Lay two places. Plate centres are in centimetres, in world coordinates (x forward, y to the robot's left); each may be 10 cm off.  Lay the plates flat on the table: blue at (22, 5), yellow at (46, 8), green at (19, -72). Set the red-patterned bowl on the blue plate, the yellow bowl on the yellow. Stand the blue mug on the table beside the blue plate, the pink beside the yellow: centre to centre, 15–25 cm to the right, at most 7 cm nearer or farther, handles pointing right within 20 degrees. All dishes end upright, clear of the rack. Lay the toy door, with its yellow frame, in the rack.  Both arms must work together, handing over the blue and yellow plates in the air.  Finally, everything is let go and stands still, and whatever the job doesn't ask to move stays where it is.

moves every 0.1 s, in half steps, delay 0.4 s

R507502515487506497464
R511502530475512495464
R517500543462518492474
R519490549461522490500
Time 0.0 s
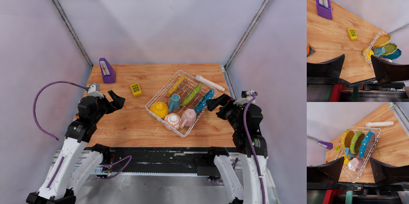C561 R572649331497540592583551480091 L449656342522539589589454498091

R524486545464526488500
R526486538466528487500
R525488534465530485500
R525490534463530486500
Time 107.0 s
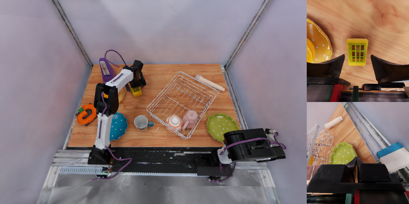C561 R626704315521543588573553457004 L464707400484590540593501536091

R480522498 L491524505
R482522497497502505497 L490524503
R483520498 L491522502
R490514498 L496514501
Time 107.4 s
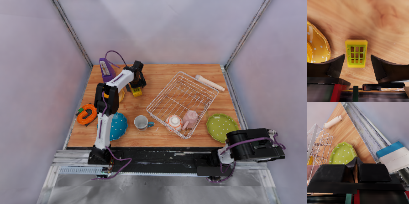C561 R626705315520543588572554457004 L464708400484590540593500536091

R499506498 L496504501
hold
L497496503
L498496501
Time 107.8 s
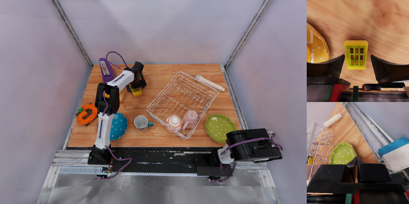C561 R623707315520544587571555456004 L464711400484591539594502535091

L497498500
L498498501
hold
hold
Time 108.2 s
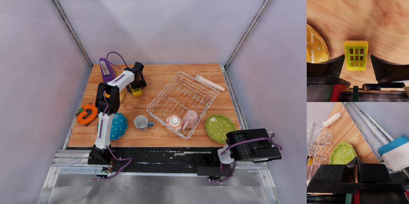C561 R623708314520545587571555455004 L464711400484591539594502535091

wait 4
R495496504500498500540 L500498500502500499460
R489492506500498500540 L500498500502500499460
R484488508500498497540 L500498500502500499460
R482486507498500494540 L500498500502500499460
R479490506498500494540 L500498500502500499460
R475496505496500495532 L500498500502500499460
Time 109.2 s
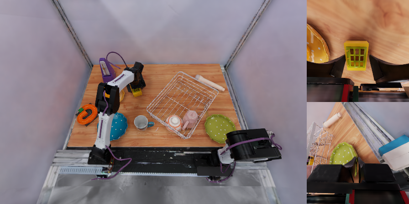C561 R623707315519545587569557456025 L464712400483590539594502535072

R483506498496502498510
R491512495493502498505
R507494486492502496500 L503466495500502500490
R519474482492502496500 L506432492500504500490
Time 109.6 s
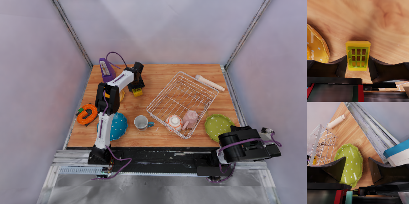C561 R621703317519542589571557458083 L464712401483590539594502535064

R521448485489494486500 L518392475502512499490
R522426489486488470500 L530354460506520498490
R510448490487488472500 L531368465507518496490
R479454497484480471500 L543360452509526495490
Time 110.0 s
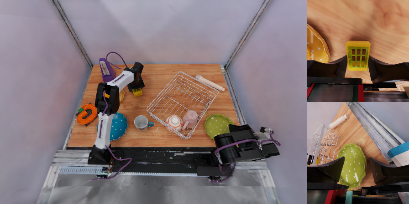C561 R619702318517543589569559458089 L464711400483590539594502535064

R455460506479474471500 L559368436506532495490
R443460513477468469500 L569388423500538497490
R440464513478468467500 L575398421499542496490
R444482507477472472500 L572410423497540497490
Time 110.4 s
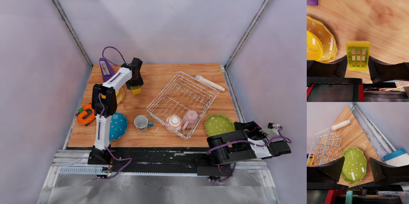C561 R622691317518543589575552460089 L463698397485590542595501532064

R462500498479482481500 L553434441495532497490
R466498497481482480500 L554440440496532498490
R466492497481480477500 L557436437497532497490
R456484503482474471500 L568426429499538496490
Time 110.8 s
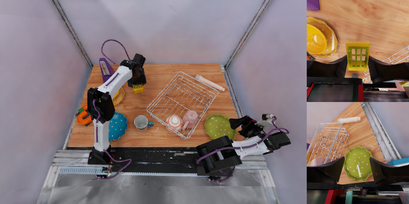C561 R612683321507545589586542472089 L471683389492588546598500517064

R470488501484480471500 L561428439501532494490
R473490499486482473500 L563430438502532493490
R473492496486482473500 L565440434501532494490
R463484499484478471500 L572446423500536497490
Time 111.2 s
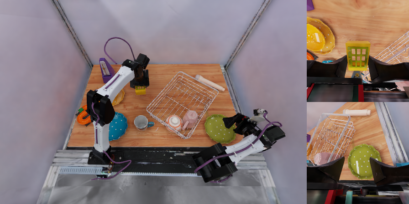C561 R602681323496550587591537483089 L478678380497590544600502502064

R476488499487484475500 L563452435499532496490
R480488498488486473500 L566456435499532496490
R482488497490486475500 L567460437500532497490
R472484500490482475500 L578464428500536497490
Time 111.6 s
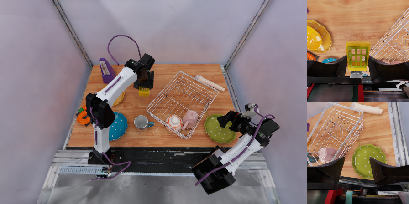C561 R594678324489553584595531493089 L485673374503590544600501491064

R484486500491486476500 L567466437500530497490
R489486499491488476500 L569474439500530497490
R490488500493490475500 L567482443500530497490
R478484502493484475500 L576492435499534498490
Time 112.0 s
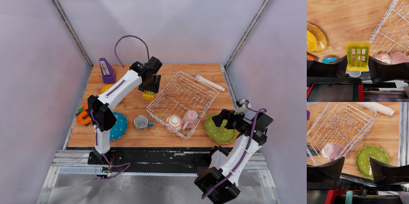C561 R587676324481556581597525506089 L494671366508590543597502477064

R488488502494490477500 L564492445499528498490
R494486502497492477500 L570510469497526497490
R493486504497490474500 L570530497496524498490
R481482505497484474500 L584546511496526498490
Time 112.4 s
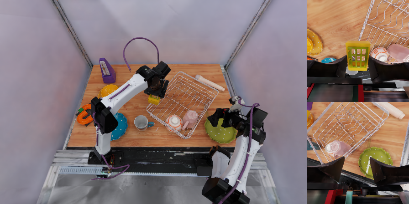C561 R580673324474559576596521517089 L503671358512590541593503465064

R492484506499490477500 L571540511497522497490
R492484509500490474500 L570542513498522494490
R486484511498488473500 L571536517499522493490
R482482512500486474500 L569530518501520492490
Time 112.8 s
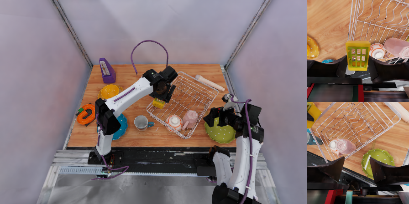C561 R573671324468562572595518527089 L510673354516591539589504455064

R471478516501482473500 L568540520499518493490
R470480517502482470500 L557544513498516494490
R481482518503486472500 L548524508499514493490
R485498525505490475500 L543520506501512492490
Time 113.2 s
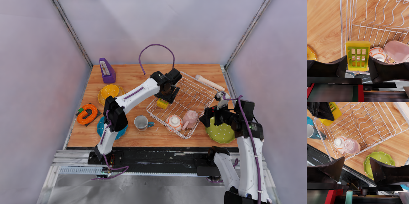C561 R566668323462565566591514539089 L517681358517591537586504449064

R497512531507500476500 L538516502501510492490
R494518533508498478500 L534520501501510492490
R491518536510496481500 L530528496499508493490
R505514537513502484500 L524528491496508495490
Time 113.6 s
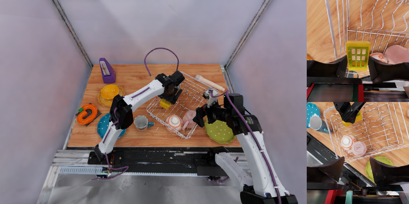C561 R557666323456569557584510553089 L521689361518592535583504445064

R515510534514506486500 L524526491496508495490
R518508529514506486500 L525520493498508494490
R519504526514506486500 L521526491497506497490
R520502525513504487500 L518526490497506497490
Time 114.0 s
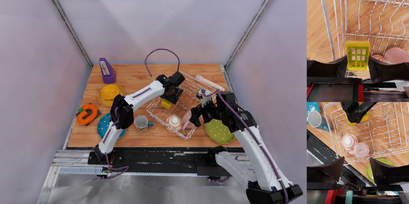C561 R553668324456573553582508557089 L523692362521591536583504444064

R519504523513504487500 L521522491497506497490
R519504520511504488500 L521522491497506497490
R515502516508502491500 L521518491499506496490
R510500510506500492500 L520516489497506497490
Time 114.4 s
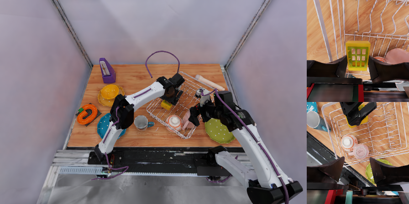C561 R553669325457573553582507556089 L523695362521591536582503443064

R505498506 L517512489497506497490
L521502491499506496490
L521502491497506497490
L520500489497506497490
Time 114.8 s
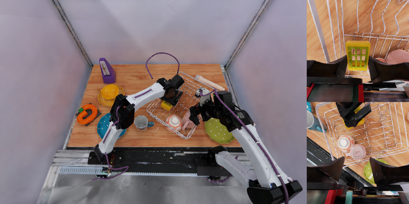C561 R554670327461573557584502555089 L523697362521591536582503443064

L517500489497506497490
L517500489497506497490
L516500492497506497490
L513500494
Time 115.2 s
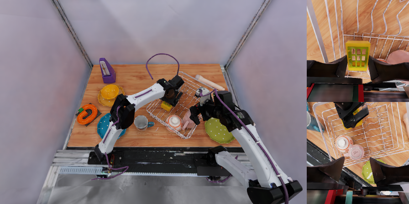C561 R555670328463572558583499555089 L524698362521591536582503443064

L510500497
L503498500
L500494503
L500496503
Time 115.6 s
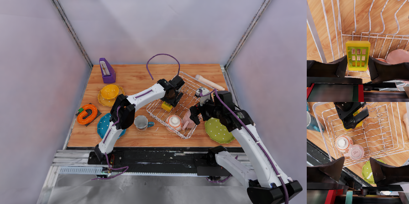C561 R555670328463572558583499555089 L525699361523591535581502441064

L500496503
hold
hold
hold
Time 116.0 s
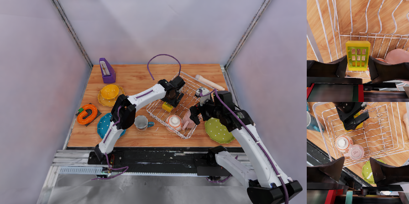C561 R555670328463572558583499555089 L526699361523591534581502441064

R493526501497502500500 L498504501
R487546503496504501500 L500510500
R484562506494504499500 L500514500
R485558507497506500500 L499516498
R491534515502506499500 L497518497
R492520525507508499500 L496524495
R494514531510508500500 L495526494
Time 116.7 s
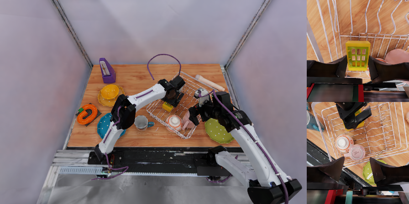C561 R554674327462574556583500555089 L526698361524591535581502441064

R494514531511508501500 L495528494
R494516528508506501500 L495528494
R496510524508506501500 L496524495
R495506519506504501500 L498526494500500500490
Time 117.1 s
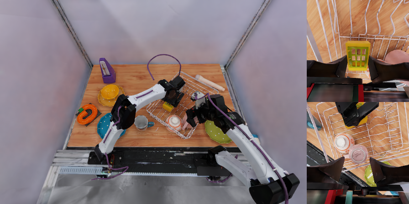C561 R552680328463574556584501554089 L527699362524590535581501441064

R499504514504504499500 L496530493
R499504508 L495534491
R501504507 L498522494
R499504506 L502512496
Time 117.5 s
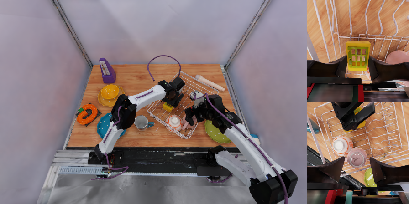C561 R551681330463572558585500553089 L527701362524590535581501441064

R501504504 L501510494
R501506502 L498510494
R501504502 L496512493
L495510491
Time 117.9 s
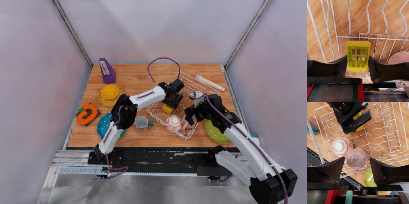C561 R551681332463572560585500553089 L526704362524590535581501441064

L495508491
L495508491
L495508494
L495508494
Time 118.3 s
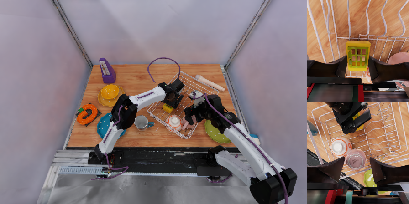C561 R551682332465572560586499552089 L527704362525590536581501441064

L495508494
L495508494
L495508494
L495508494
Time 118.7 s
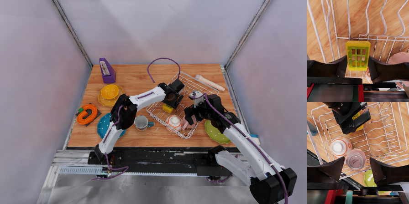C561 R551682332465572560586499552089 L527704362525590536581501441064

L495508494
L495508494
L495508494
R500498500500500500460 L495508494498500504518
R500500500500500500460 L495508494498500504518
R499500498500500500460 L495506494498500504517
R502500499500500500460 L502494506
R503500500500500500460 L508486516503498495500
R503500500500500500460 L508484516505498493500
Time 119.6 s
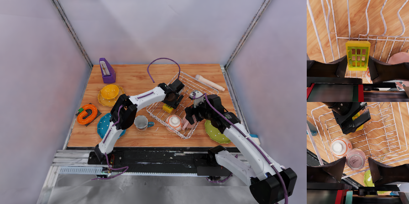C561 R551682332464572560585499552068 L526706360524591535580502440079

L508484516505498493500
L508484516505498493500
L510486515505498493500
L509488511503500495500
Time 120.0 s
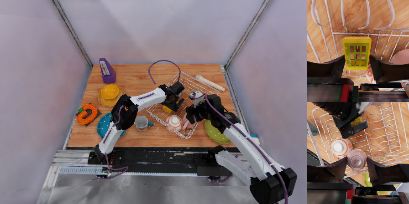C561 R551682332464572560585499552068 L525707358522592533580503440081

L508492506
L504468505
L503442503
R500488510 L494418499497498497500
R502476519 L480412491495494497500
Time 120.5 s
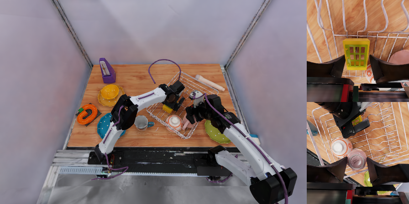C561 R551682332464572560585499552068 L526706359524591535580502440081

R503468526 L468426483489494499500
R502442537 L447430476481486490500
R500420547 L437420477478478477500
R492394538508498501490 L433422475479474468500
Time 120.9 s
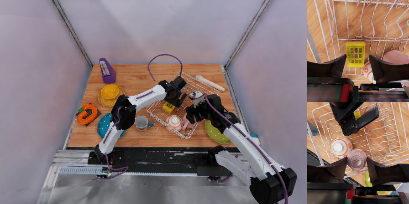C561 R551682332464572559585500552068 L529697362528588537580500440081

R485378525513498503490 L436430472481476467500
R479374509513498503490 L453446474482478466500
R473380504507500512490 L457454476480478462500
R465388505501504520490 L453458477479476458500
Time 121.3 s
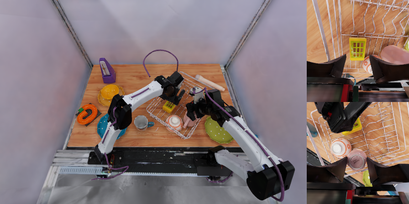C561 R552678336466575556586501551068 L524689361530590533583492445081

R453418512495508535490 L444452479478474454500
R440442515491510546490 L444444482479472450500
R431460517490510554490 L446440482480472447500
R426460527493512560490 L449444482480474447500
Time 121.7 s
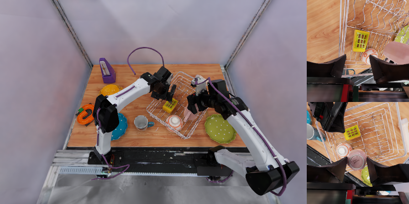C561 R550663338464573558585500552068 L515682358539587529587475457081

R423456535495512563490 L449452479478474448500
R420458538495512566490 L448454478478476448500
R418456539493512568490 L447454476478476448500
R418452542493512568490 L447452476480478447500
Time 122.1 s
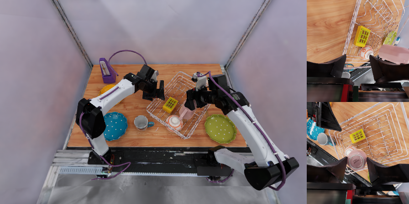C561 R544658339457572555587517547068 L504676357552581528585454475081

R419446540495510569490 L447452476480478447500
R419442540495508569490 L448454475481478446500
R420440538495508569490 L447456473480478447500
R418436536495506569490 L447456473480478447500
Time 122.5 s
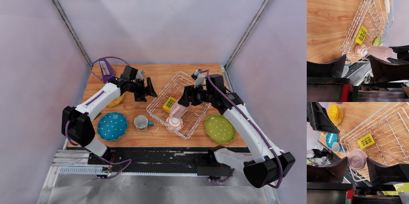C561 R536658342445564553583541537068 L493670356564571530575435494081

R419432533496506571490 L446452475481480446500
R416428530496504571490 L444454473481480446500
R420424529496504571490 L443456472481480446500
R423418529497504569490 L445456470481482446500
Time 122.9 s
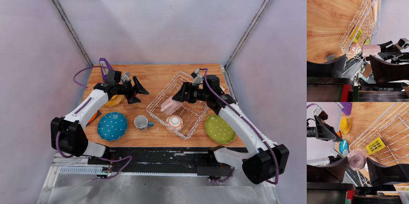C561 R528659347435554553573564525068 L482665355573558535558420512081

R426416527499504571490 L446456472481482446500
R429414524500504570490 L446456472480484447500
R447416517504500556490 L465468477485492460500
R450414518504502556490 L495474481488496466500
